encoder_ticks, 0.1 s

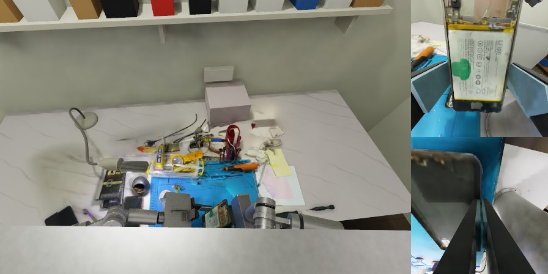R joints 113 -89 10 81 27 -77 -23, 220 -119 21, -3 15 -99, -99 -16 0, 1. L joints -82 -79 155 -99 -47 28 46, 215 -11 147, 4 -93 -37, -99 -9 14, 72. Torso joints 69. Base. Camera 78 1 830, 57 0 -82, 1 -100 1
3334,1031,2160,2969,2350,1173,1789,1,1110,1145,3809,922,1517,2366,2566,72,69,0,0,2048

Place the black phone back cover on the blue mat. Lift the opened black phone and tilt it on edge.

3334,1031,2160,2969,2350,1173,1789,0,1103,1172,3763,938,1186,2335,2845,61,69,0,0,2047
